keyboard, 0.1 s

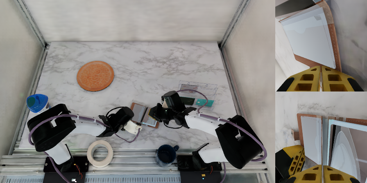R 75 900 393, -64 71 27, 68 70 -21, 1. L -35 932 403, 32 73 61, -45 68 -57, 0. Camera 944, 1 86 51, 100 -1 0

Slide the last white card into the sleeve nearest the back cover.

R> x1
